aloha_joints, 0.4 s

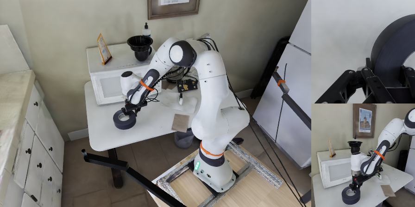R joints -16 38 28 -117 -34 146 46, 561 130 86, -2 -2 -100, 18 98 -2, 42. Camera -293 542 1059, 60 -42 -68, -58 -82 0
[-0.285, 0.667, 0.493, -2.039, -0.593, 2.547, 0.799, 0.47]

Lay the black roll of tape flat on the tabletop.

[-0.368, 0.594, 0.459, -2.103, -0.519, 2.608, 0.753, 0.02]
